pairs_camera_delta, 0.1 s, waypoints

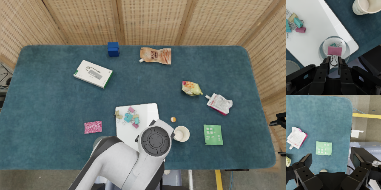R 449 146 563, -3 36 93, 5 93 -36, 85. L 28 223 697, -1 36 93, 82 53 -20, 16. Camera 869, 2 -36 -93

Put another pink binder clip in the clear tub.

R: position x=+0 y=+0 z=+0 rotation rx=+0.1 ry=+0.1 rz=-0.1 | L: position x=-9 y=+24 z=+34 rotation rx=-1.7 ry=+0.8 rz=-1.4 grip=-15
